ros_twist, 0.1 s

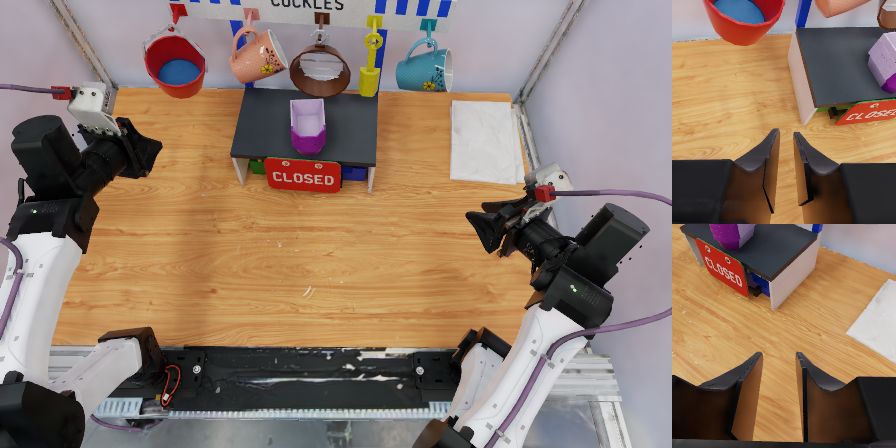R 221 -289 261, 83 53 -21, 54 -84 1, 29. L 349 283 268, 92 -26 -29, -24 -96 13, 14. Camera -112 -39 855, 46 -1 -89, 0 -100 2

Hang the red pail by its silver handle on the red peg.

right_twist: {linear: {x: 0.000, y: 0.000, z: 0.000}, angular: {x: 0.00, y: 0.00, z: 0.00}}
right_gripper: {position: 0.030}
left_twist: {linear: {x: -0.003, y: 0.000, z: -0.005}, angular: {x: 0.00, y: 0.00, z: 0.00}}
left_gripper: {position: 0.014}
